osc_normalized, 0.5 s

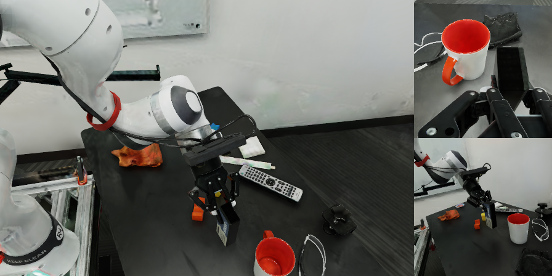R 454 -47 150, 22 -75 -62, -96 -28 0, 29. Camera 342 -359 784, 14 66 -74, 98 -20 0

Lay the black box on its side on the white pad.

[0.250, 0.375, 0.068, 0.481, 0.179, 0.038, 1.00]
